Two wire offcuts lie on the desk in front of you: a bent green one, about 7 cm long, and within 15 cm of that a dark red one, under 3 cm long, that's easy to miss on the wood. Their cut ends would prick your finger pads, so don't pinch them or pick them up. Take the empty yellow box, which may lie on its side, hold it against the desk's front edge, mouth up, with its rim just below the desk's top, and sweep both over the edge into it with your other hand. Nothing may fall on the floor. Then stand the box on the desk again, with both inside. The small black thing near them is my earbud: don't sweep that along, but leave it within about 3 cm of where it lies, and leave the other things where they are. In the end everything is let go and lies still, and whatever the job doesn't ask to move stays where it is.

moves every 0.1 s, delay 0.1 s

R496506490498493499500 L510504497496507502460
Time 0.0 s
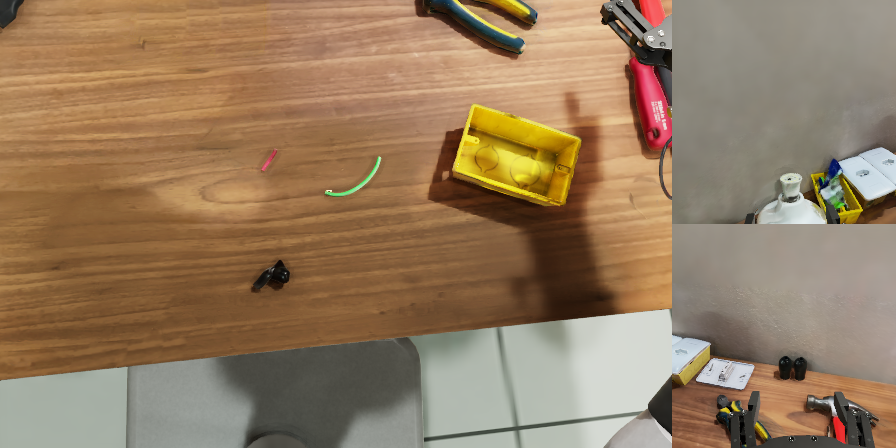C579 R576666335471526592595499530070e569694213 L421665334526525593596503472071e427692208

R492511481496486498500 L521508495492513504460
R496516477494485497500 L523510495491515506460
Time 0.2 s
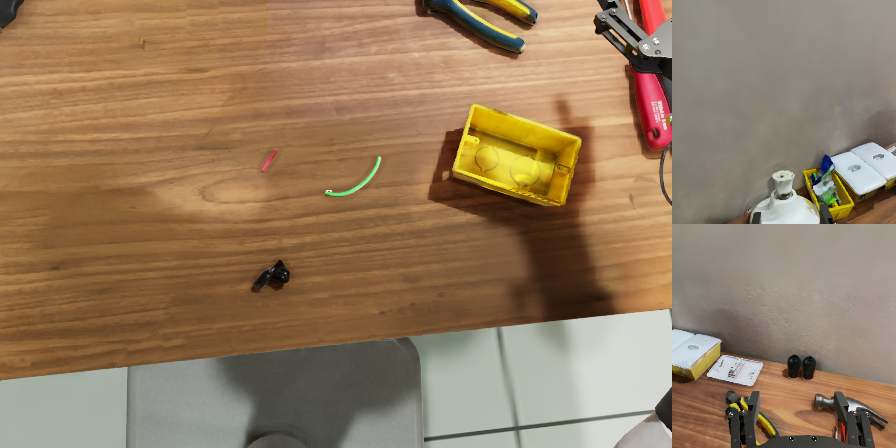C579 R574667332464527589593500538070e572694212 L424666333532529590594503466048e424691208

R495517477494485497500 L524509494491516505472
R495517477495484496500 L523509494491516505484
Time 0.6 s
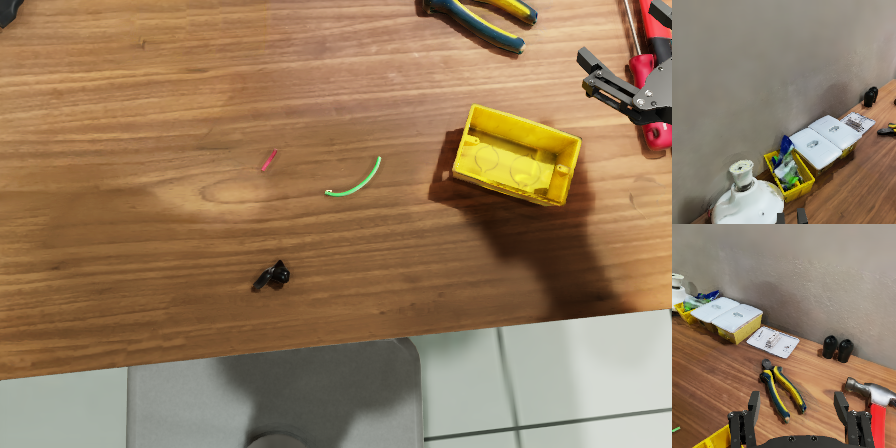C579 R570673323445534576581500559070e583689206 L434670330548543576583503445011e410685212

R494523475495484494500 L523509494491516505500
R493522475495483495500 L523510494492516505500
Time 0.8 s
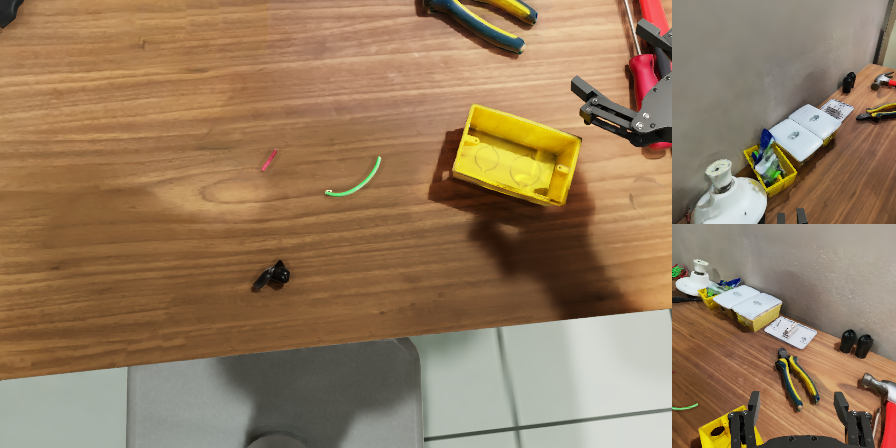C579 R569676318438538568574499568070e591685203 L439672328555550567576503435011e404681215

R493521476495484496500e530476491 L522510495492515506500e467470517
R493521477497484495500e531473490 L523510494493515508500e466466518
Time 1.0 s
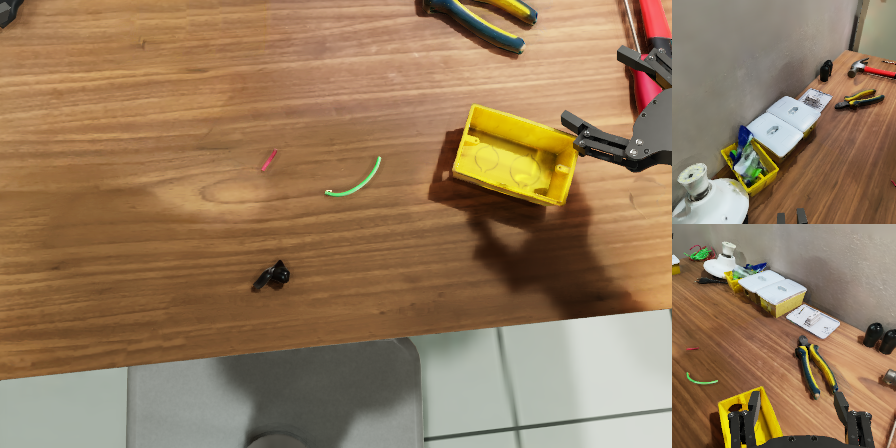C579 R567680313431541559564499576070e596681201 L445674327561555557568501427011e398676218

R493524476497484493500 L519511495495515511500
R492523476499485493500 L522510494495516510500
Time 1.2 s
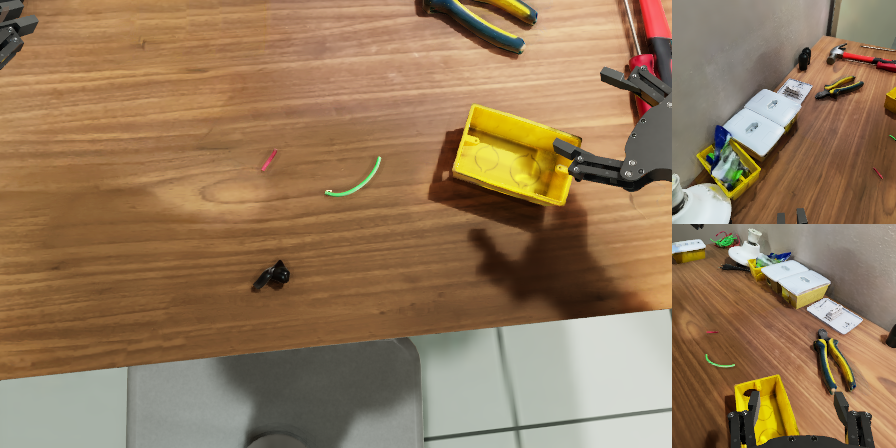C579 R565682310427544552557498582070e601677199 L448676326562560550562501422011e393671221

R493521478502485493500e519478493 L522509495496516509500
R496513486501491496500e520477494 L512505498498509506500e486475515
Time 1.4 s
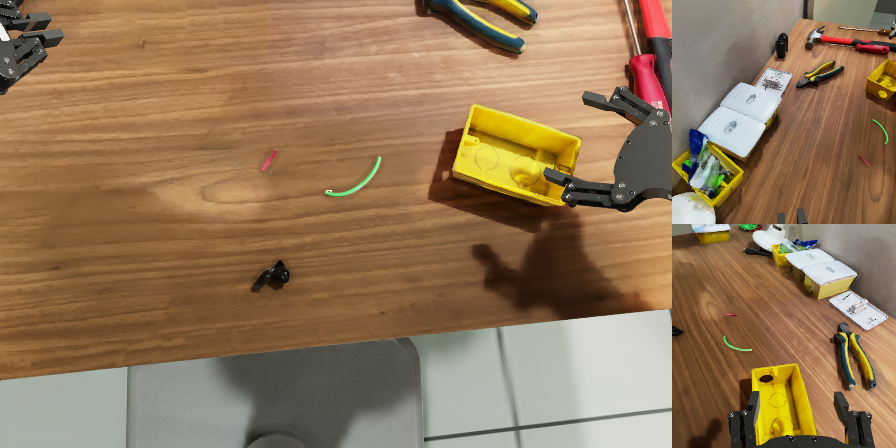C579 R563687304423548542545494589070e605673198 L454679324563568538550502413011e389665227

R498515488500493495500 L511504498498508505500e487474514
R495515487502492495500 L511507497497510508500
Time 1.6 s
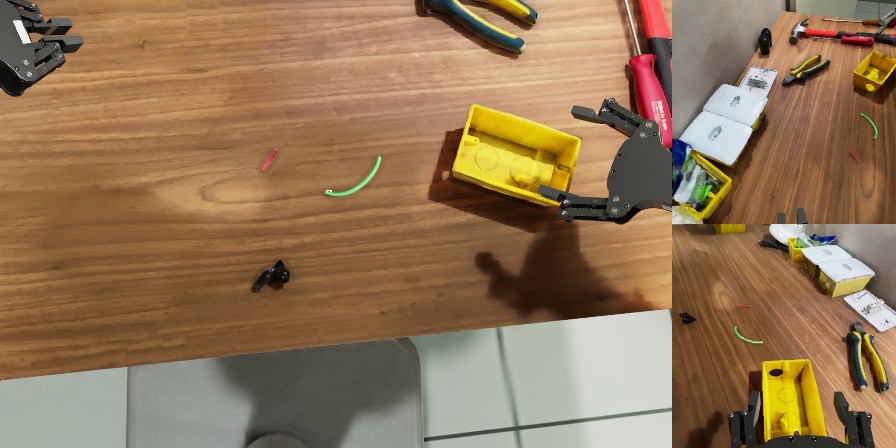C579 R562690301422550538539492592070e608669197 L457680323563570533544502410011e387661231

R494514487502492496500e513481496 L514506497497510506500
R494512492501495497500e516477498 L511503498499507504500
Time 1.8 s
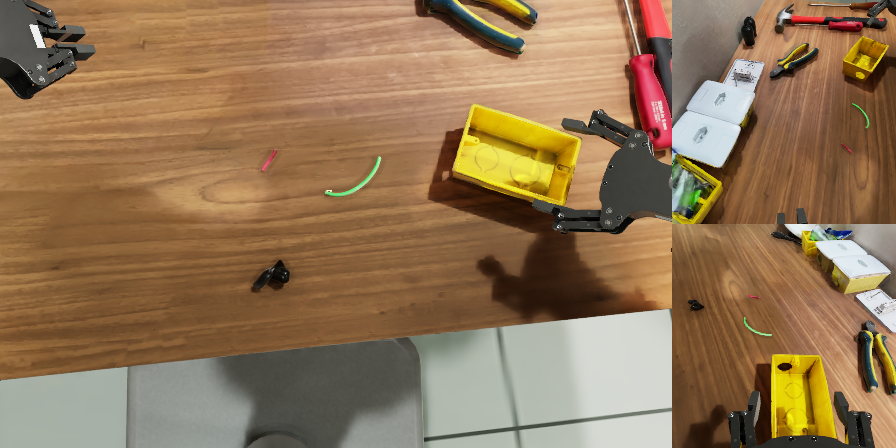C579 R562692300422552535535489593070e609668197 L459681322562574527538502408011e385658234

R496514494499497497500 L510503498499506503500e495483512
R496511496 L508502498499505503500e494481511
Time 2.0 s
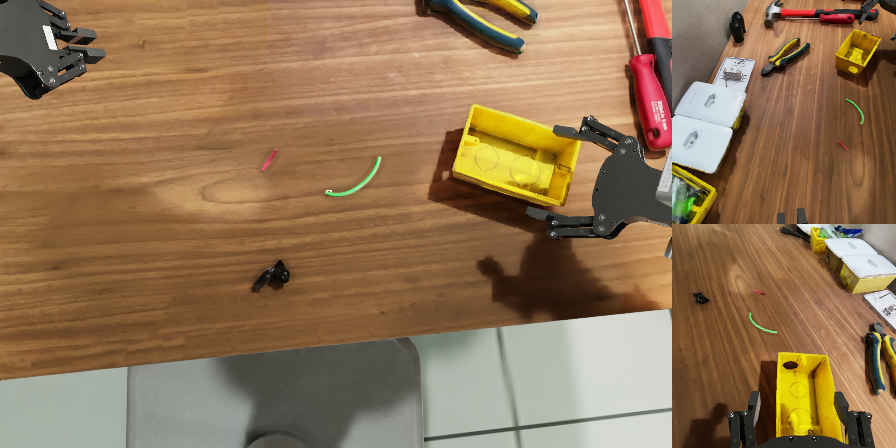C579 R560695298422553533531487594070e612663196 L462682321561576522532502405011e385655237

R497508499e511484501 L502503501499504504500
R497507500e514479502 L504502500499504503500
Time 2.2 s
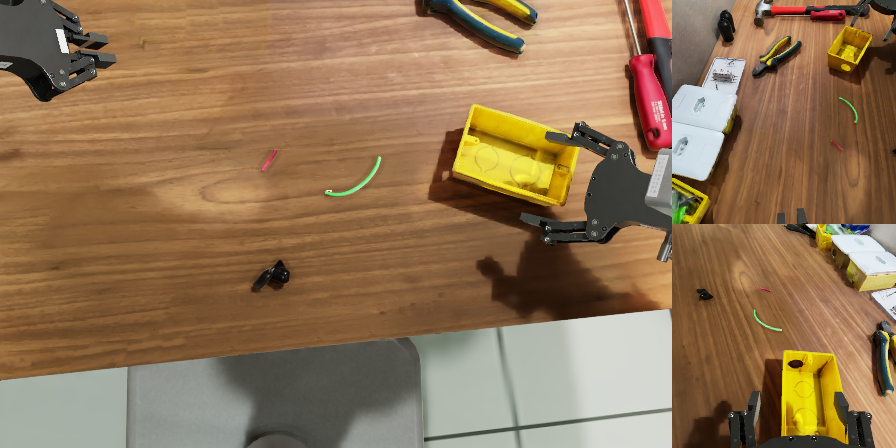C579 R559696298422553532530487594070e613662196 L463683321560578520529502404011e385652239

R498510496499498498500 L506502499499503502500
R497509496 L506501499500503502500e497487507
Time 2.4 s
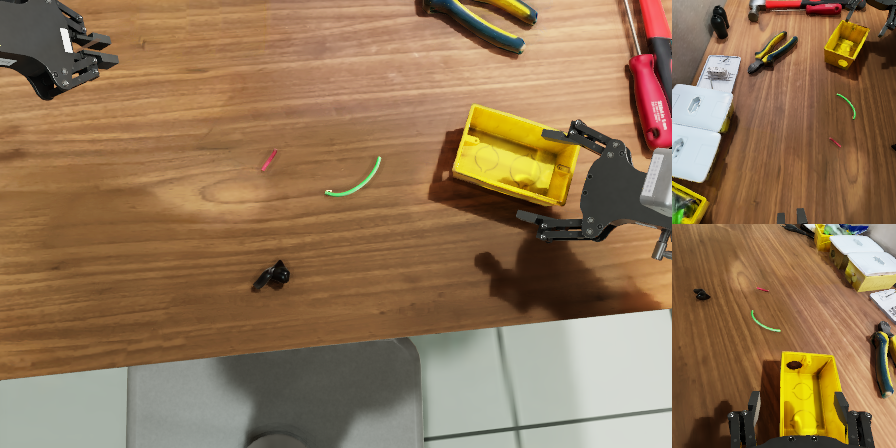C579 R559697298422554532530487595070e616658197 L464683321559579518526502404011e385651241

R497506499 L505502499499503502500e496484506
R498503499e507489503
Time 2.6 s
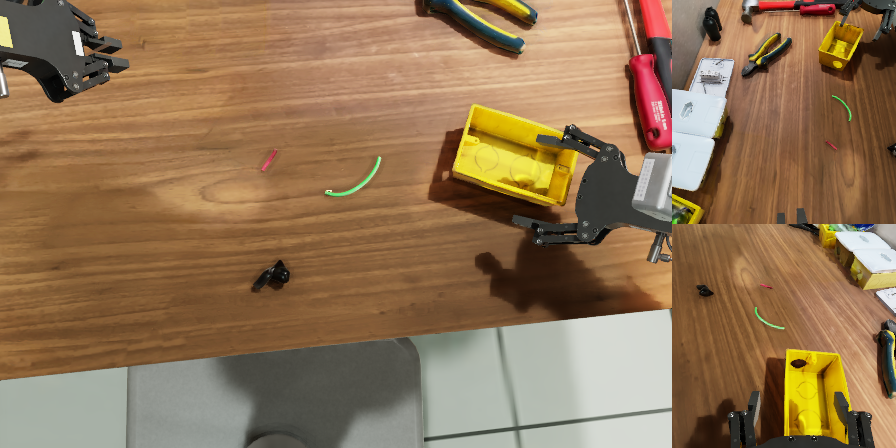C579 R558699297422554531529487595070e616657197 L466684320559579516524502403011e385649242

Re507489503
R501503498
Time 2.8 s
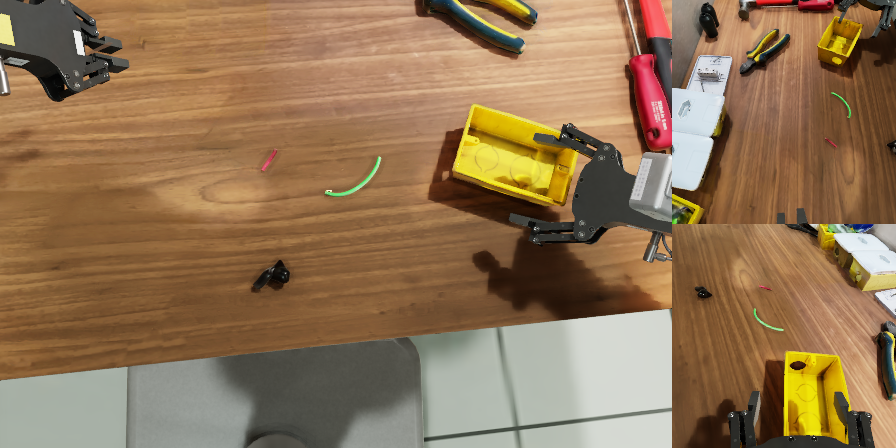C579 R558699297422554532529487595070e617656197 L466684320558580515523502403011e384648243

hold
hold
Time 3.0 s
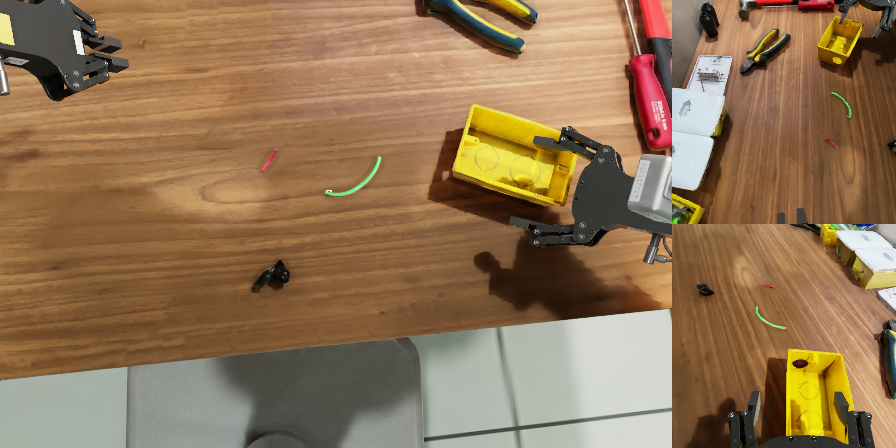C579 R558699297422554531529487595070e618655197 L466684320558580515523502403011e384647243

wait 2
R498511499500499500460
R496520498500499500460
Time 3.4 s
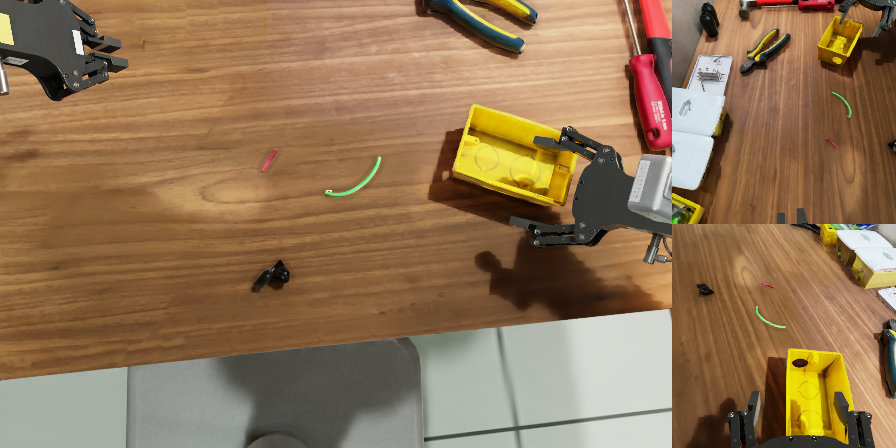C579 R558699297422554531529487595070e618655197 L466684320558580515523502403011e384647243

R496521498500499500460
R498510500500499500462e503497504
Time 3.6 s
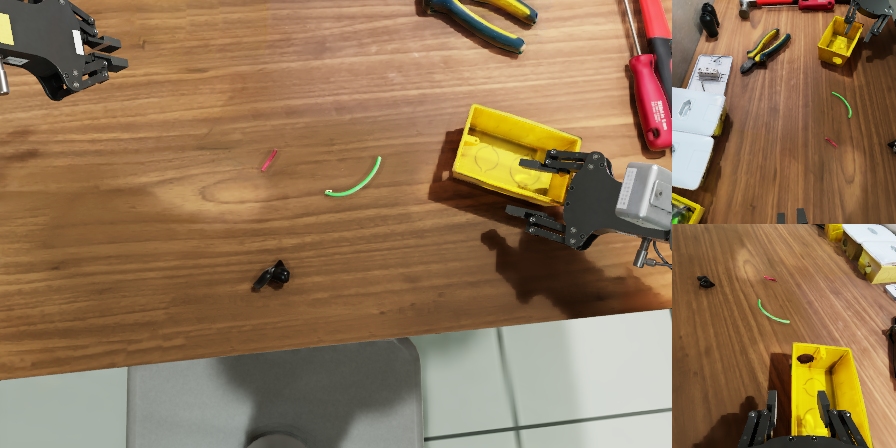C579 R557705297422554530528487595032e618655198 L466684320558580515523502403011e384647243

R500502501500500500474e503495503
R500500501500500500492
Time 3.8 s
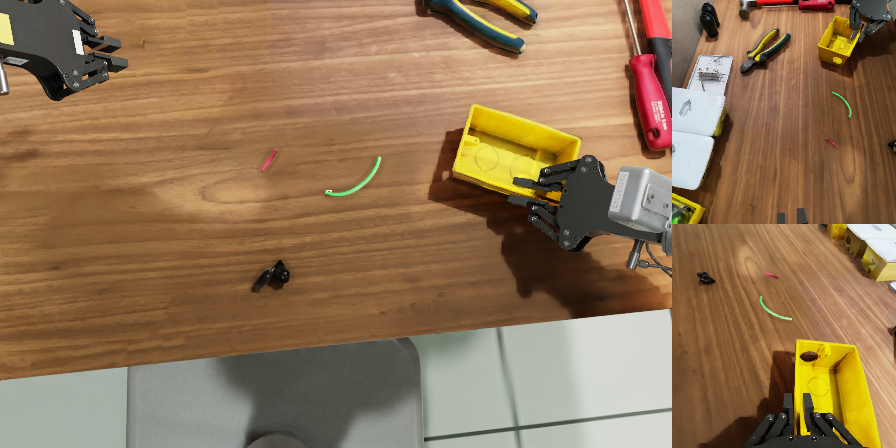C579 R556706297421554530527487595005e618655199 L466684320558580515523502403011e384647243

hold
hold
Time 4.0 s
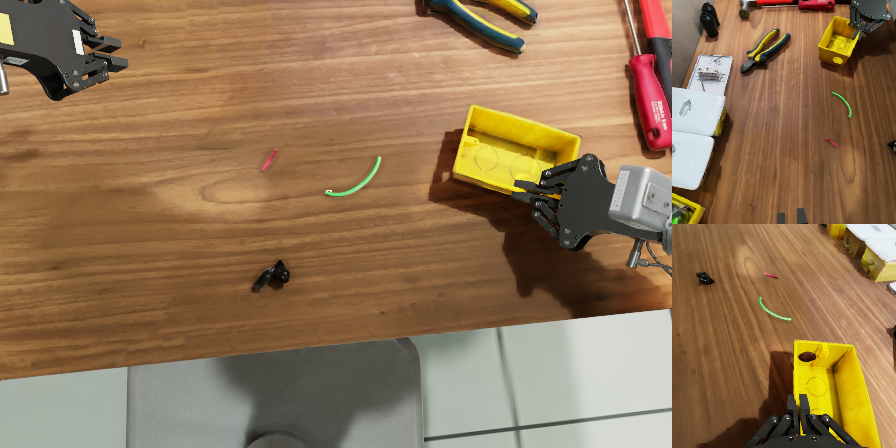C579 R556706297421554530527487595002e618655199 L466684320558580515523502403011e384647243

hold
R501485500
R501470500
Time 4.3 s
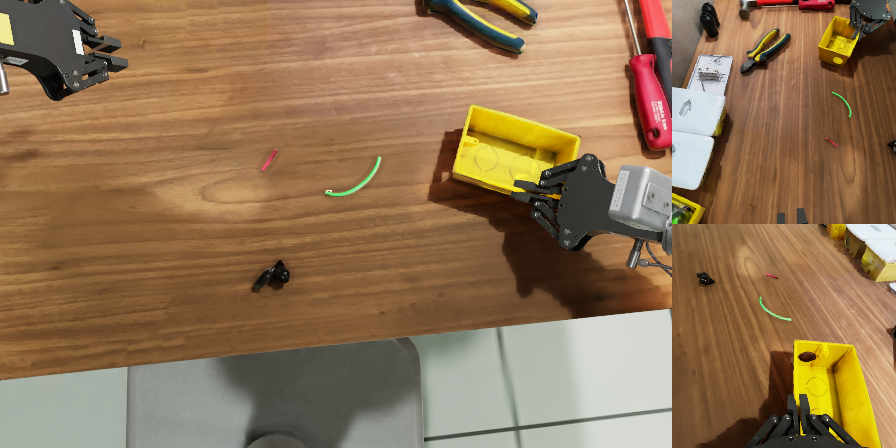C579 R556706297421554530527487595002e618654199 L466684320558580515523502403011e384647243

R499478500
R499494499
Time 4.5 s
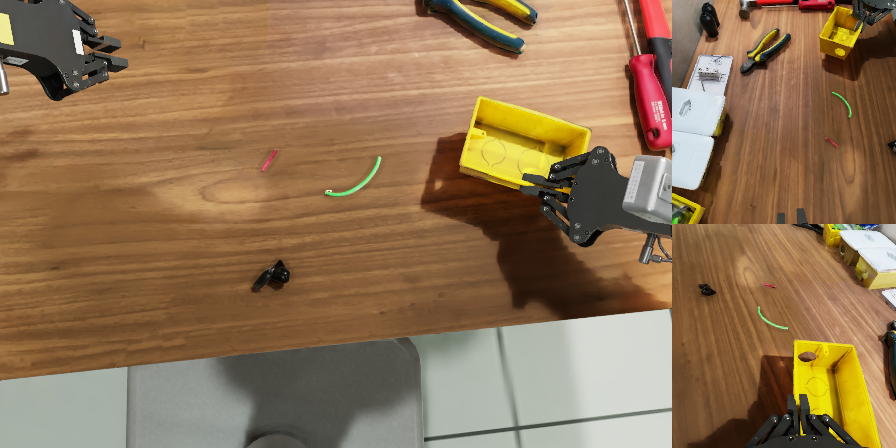C579 R557700297421554530528487595002e619653198 L466684320558580515523502403011e384647243

hold
hold
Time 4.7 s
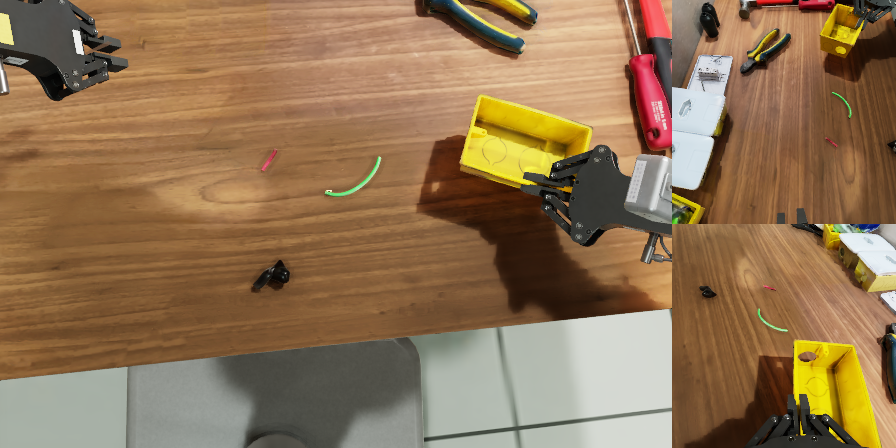C579 R557699297421554530528487595002e619653198 L466684320558580515523502403011e384647244

hold
R494499485500497500499 L508503498500506503500
R489500471500493500499 L516506495499511507500
R490501473500494500499 L518504495499510505500
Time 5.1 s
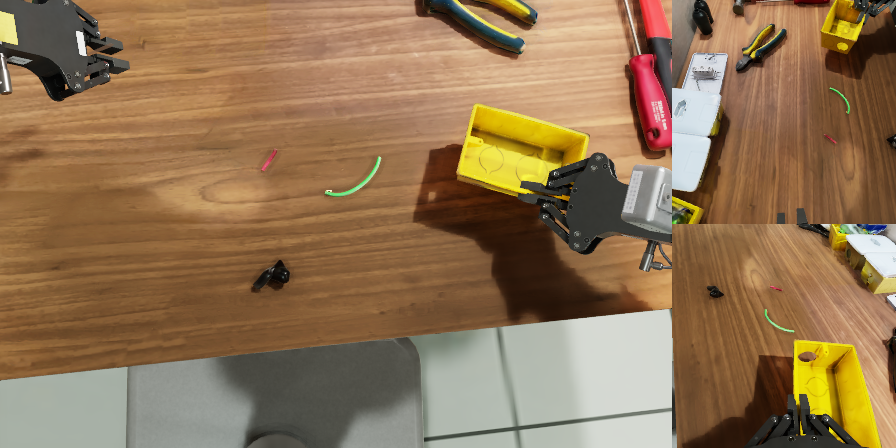C579 R555699293421554527524487596002e618653196 L467685320555582512518502402011e385647246

R490501473500495500499e501489487 L518504496499510505500e507486522
R488500468500493500499e501485486 L518506495498512508500e509481526
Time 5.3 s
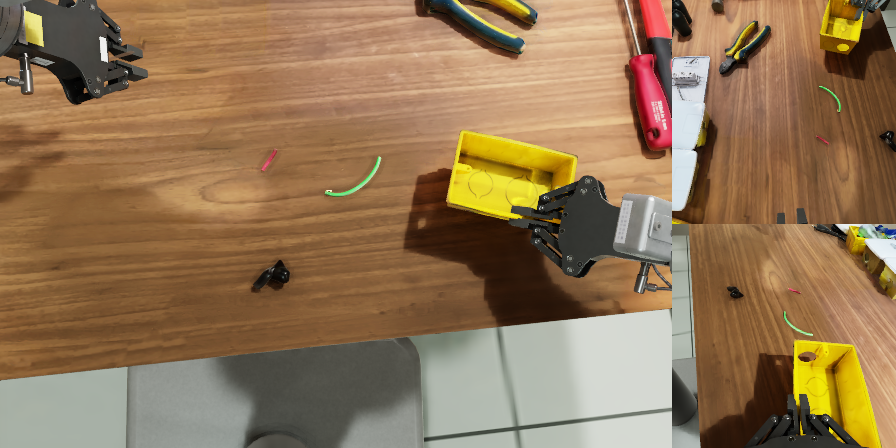C579 R554699289420555525521487597002e618653194 L470686319554584509513502401011e387647249

R490502472499494500499 L515504497499511507500
R490502473499494500499 L517504497500511506500
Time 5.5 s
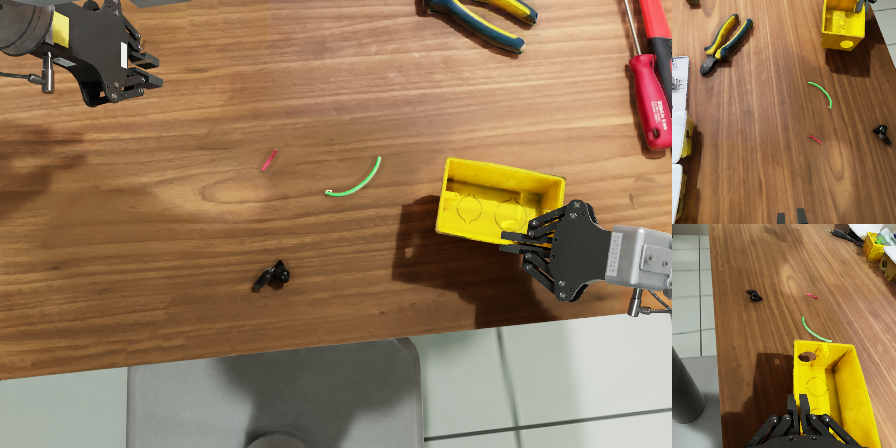C579 R550699282419554520516487598002e618649190 L474688318548587502503501400011e389643255

R489501468500493500499 L518507496500512507500
R490500473500494501499e502484490 L517505495500511506500e511483520
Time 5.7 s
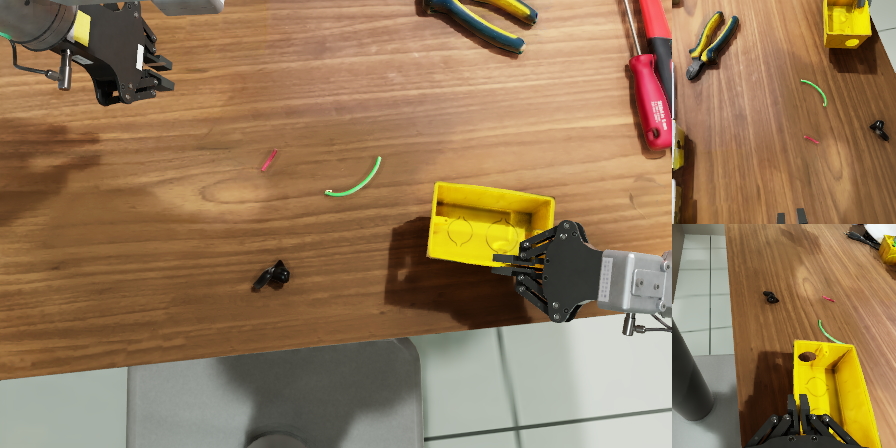C579 R548699276418555516511487599002e617648188 L476689317544590499495501400011e392641259

R490500473500495501499e503481492 L516505496501510506500e511480520
R489503466499493499499 L516507497502512508500
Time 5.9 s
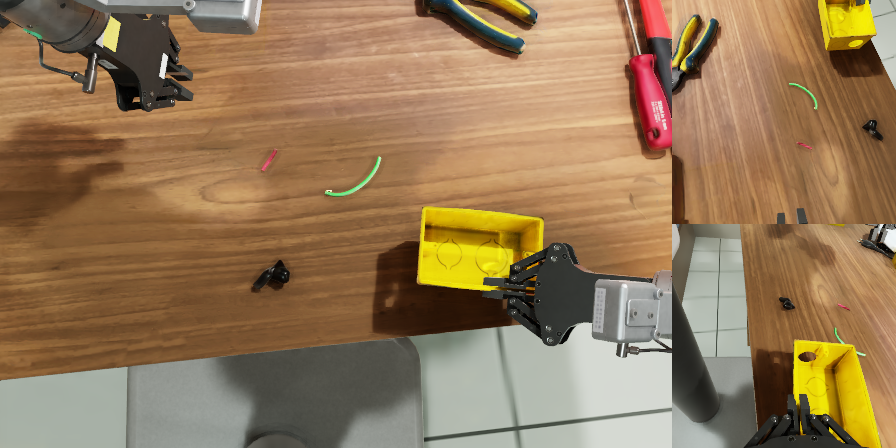C579 R547699272417554514508486599002e617647186 L479690316542591496489500401011e394639262

R490501472499494500499 L516506496501511507500
R490500473500494501499 L517506495501511507500
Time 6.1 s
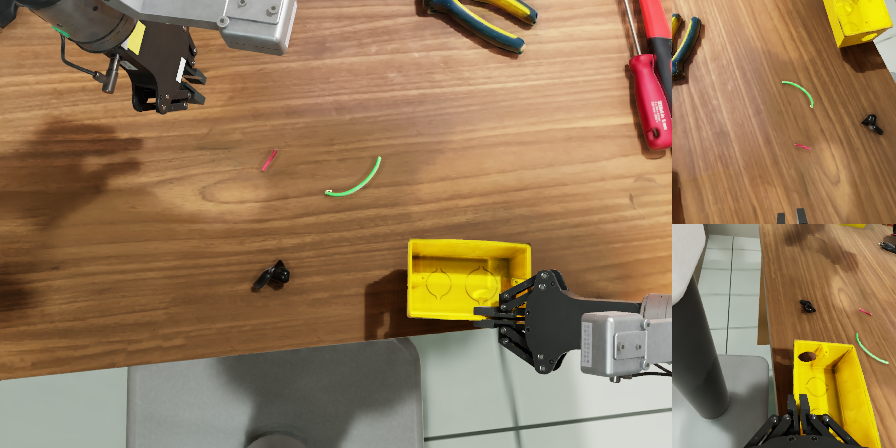C579 R544700264417555509502487599002e617644183 L483692315535594494479501402011e397635267

R489501469500493500499e500484490 L519507495502512508500e520481521
R490500475499495500499e502483494 L516506495501510506500
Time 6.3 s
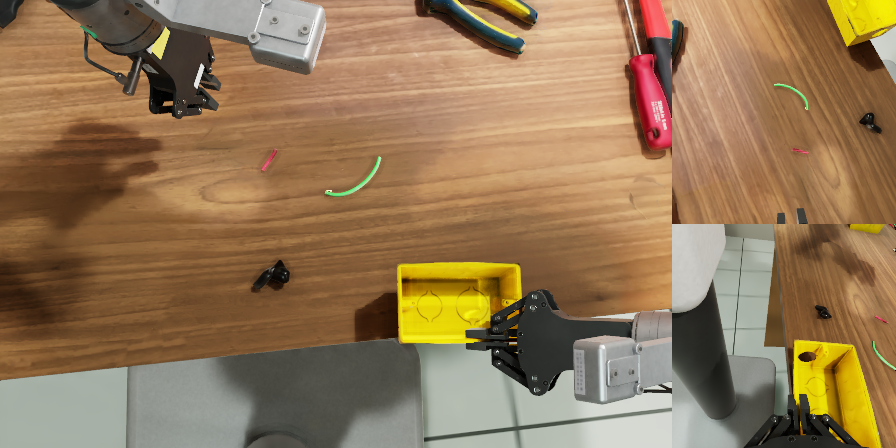C579 R542700259416554505497486599002e616642181 L486693314530595492471501404011e401633270

R490501473499496500499 L516507497503511507500
R489501469500496500499 L520510495504514509500
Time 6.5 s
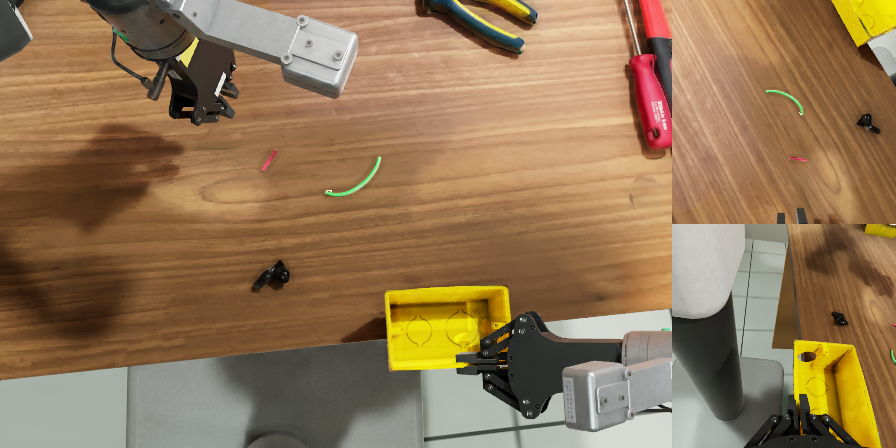C579 R540700255416555503495487599002e616639180 L489694313526596491466501406011e404630273

R489502469499497501499 L526511491504517509500e532479521
R490504474500498501499 L524512493504517509500e533477519
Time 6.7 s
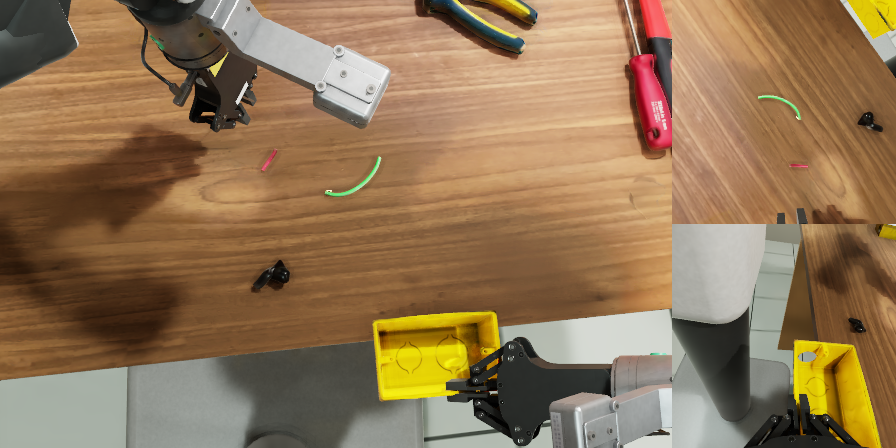C579 R537701248416555500491487599002e614638176 L494697312518598492455501411011e411628278

R493513484 L522512495505517509500
R495519493 L523512495506516509500
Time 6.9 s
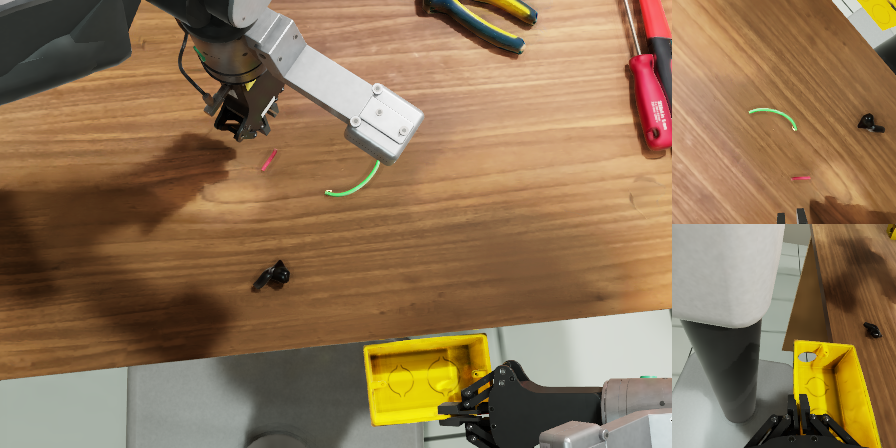C579 R536702243416555499489486598002e612637173 L498699311511599494444501417011e417624281

R498523499 L524513493506516508500
R499524502 L525514492506517508500e539481511
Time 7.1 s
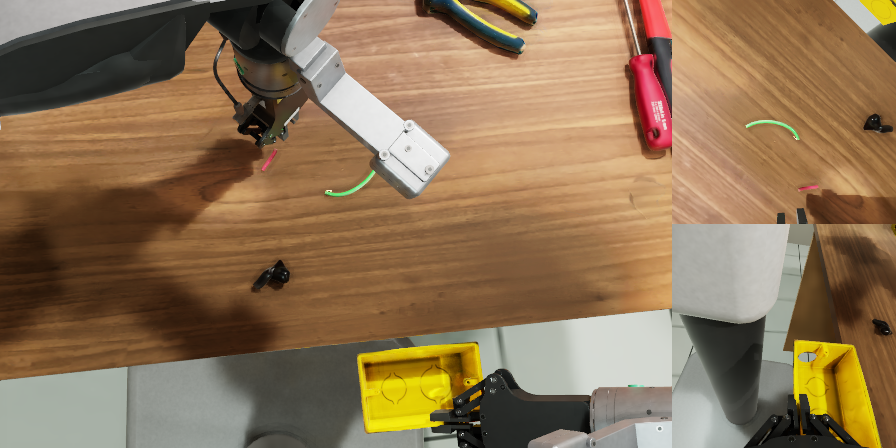C579 R535706242416555499490487599002e612637173 L502701311506600497437501422011e422622283

R499520503 L522513493506515507500e537478508
R499515503 L517509497507513506500
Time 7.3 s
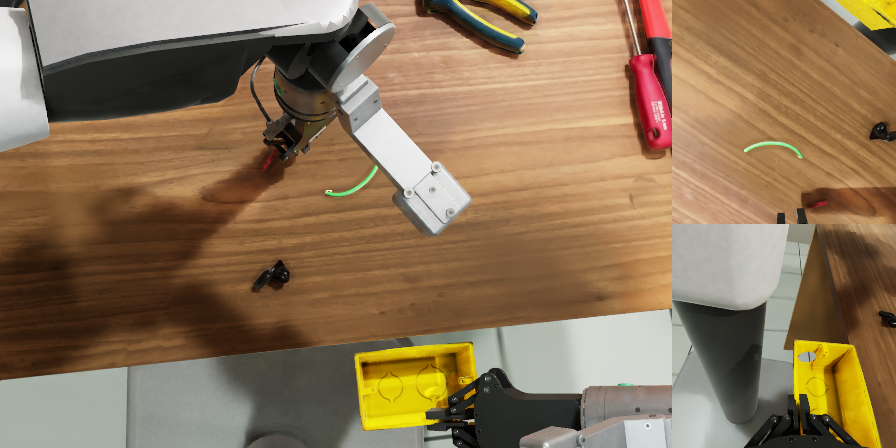C579 R535712242416554499490487599002e613640176 L508705308500600502427501432011e431619286

R499511503 L514508497505510505500
R500506503 L509505497503505503500e518486501
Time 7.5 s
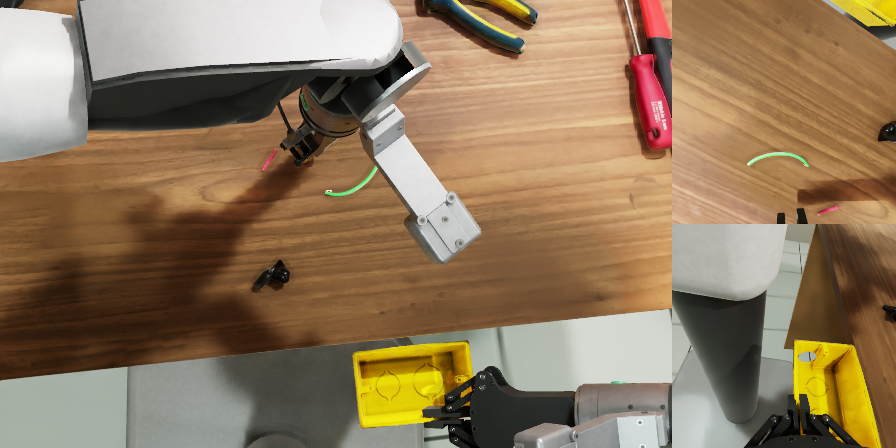C579 R535714243416554499490487599002e614641177 L511707308496600507421501439011e437616286

R500505503 L507504497502505502500e517483500
R499506502 L505503500504506503500
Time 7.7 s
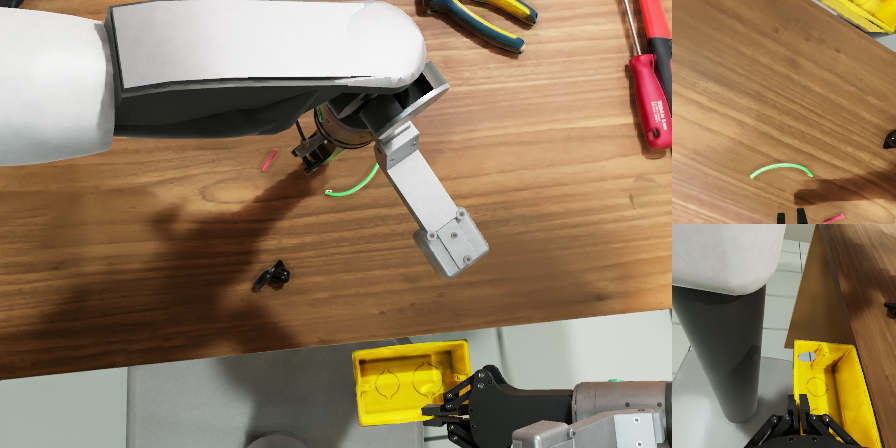C579 R535715243416554498490487599002e614641178 L513708307496600507420501440011e440615287

R499505502 L507504498503505503500
R500504502 L507504498502504502500
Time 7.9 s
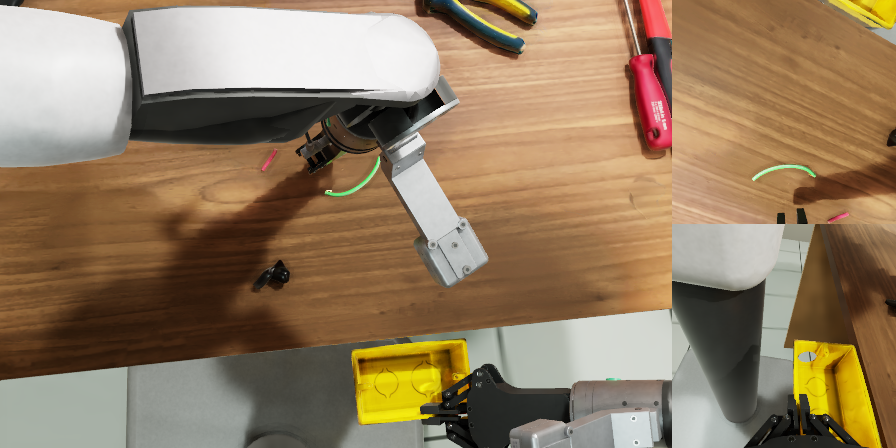C579 R535717243416554498490487599002e615642179 L514708307494599511417501444011e443612286

R500504502 L507504498502504502500
R500504502 L506504498502504502500e514491499
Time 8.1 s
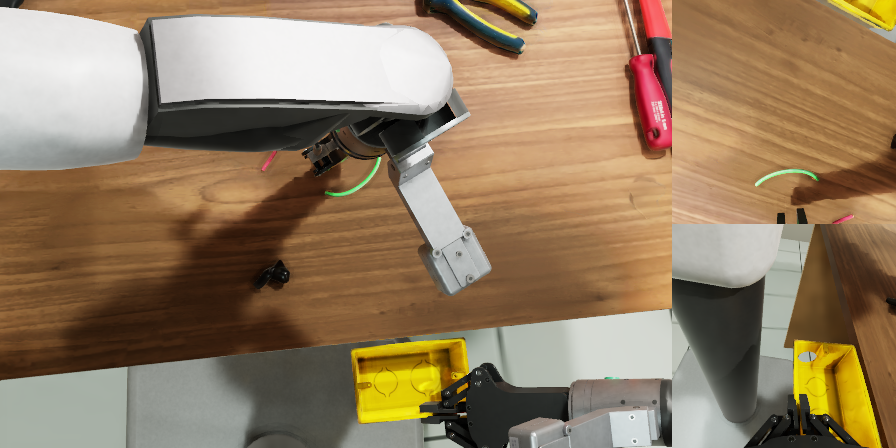C579 R535718243416554498490487599002e615643179 L515709307493599513416501446011e446612286

R500504502 L507504497502505501500e514490498
R500504501 L504501500502504502500
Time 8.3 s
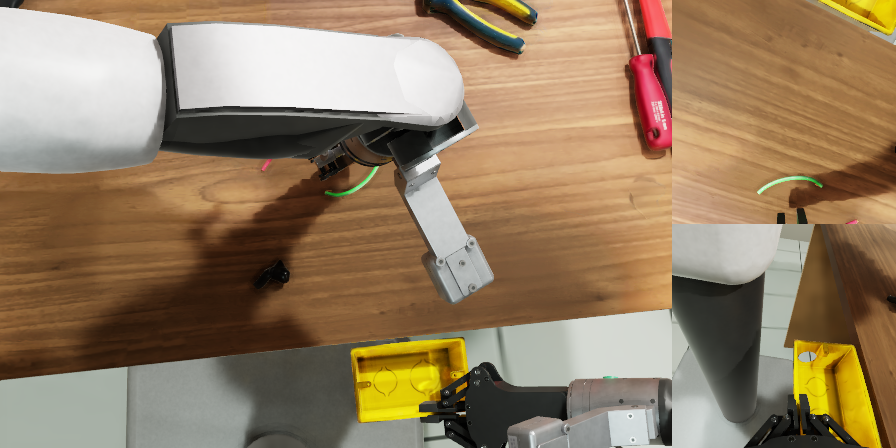C579 R535718243416554498490487599002e615643180 L517710306493599513415500448011e447611286

R500502501 L502501498
hold
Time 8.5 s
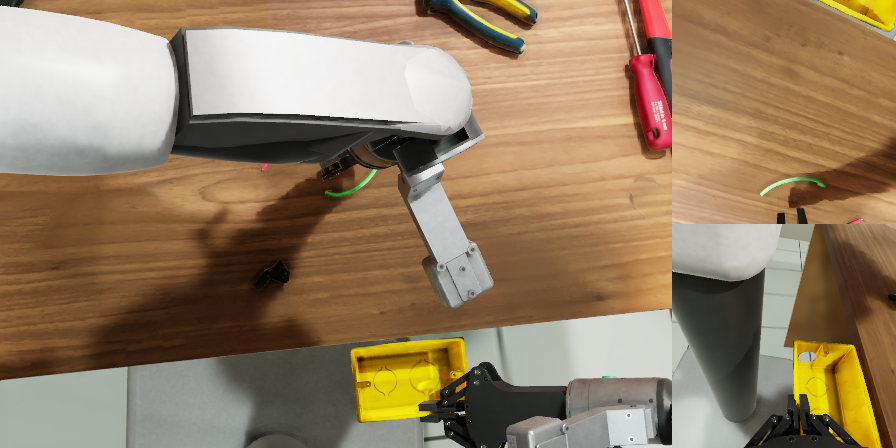C579 R535719243416554498490487599002e615644180 L518710307492599515413500451011e450609286

hold
hold
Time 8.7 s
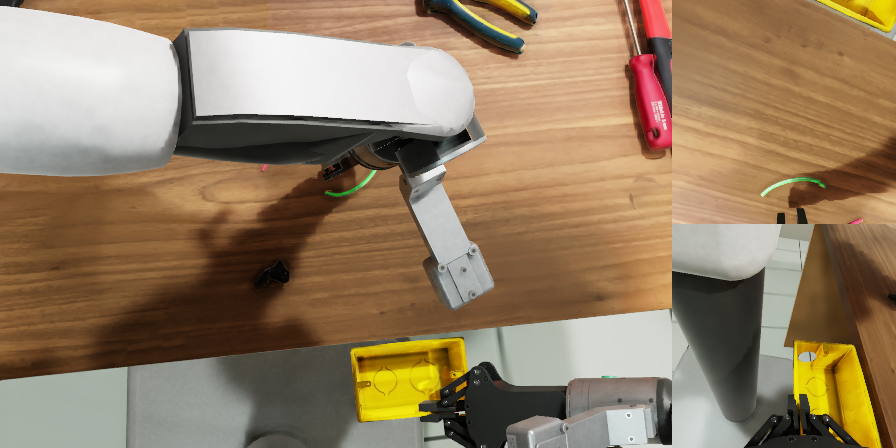C579 R535719244416554498490487599002e615644180 L518710306492598515413500451011e450609286

R499500504 L500504497
R499500507 L500507495
R499500507 L501507495500501500500
